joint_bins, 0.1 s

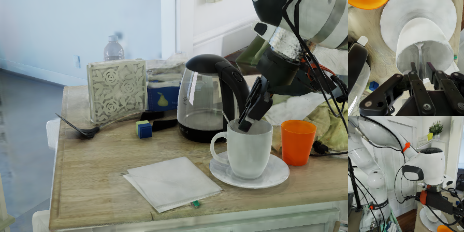R joints -6 -25 -51 -161 11 152 -83, 292 -288 120, 39 11 -91, -33 94 -3, 24. Camera 34 573 498, 41 -83 -38, -90 -44 0

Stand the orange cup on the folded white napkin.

117 128 136 130 116 123 138 91
